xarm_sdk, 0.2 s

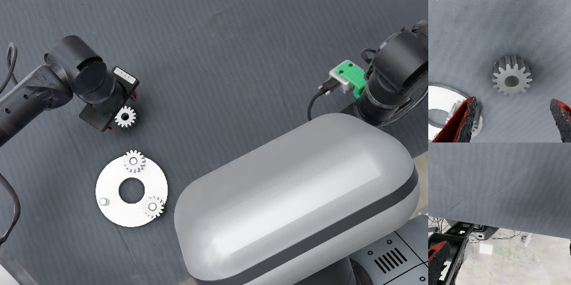R 180 -239 149, -15 6 -99, 11 -99 -7, 92. L 415 115 66, -11 -6 -99, 47 -88 0, 60. Camera 154 63 1029, 13 -7 -99, -47 -88 0
right.set_servo_cartesian([180.5, -239.1, 148.5, -175.7, 8.2, 7.1])
right.set_gripper_position(850)
left.set_servo_cartesian([414.9, 115.3, 65.9, -179.9, 7.3, 27.8])
left.set_gripper_position(554)

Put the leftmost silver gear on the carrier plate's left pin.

left.set_servo_cartesian([415.2, 114.5, 65.3, -180.1, 7.2, 27.7])
left.set_gripper_position(558)
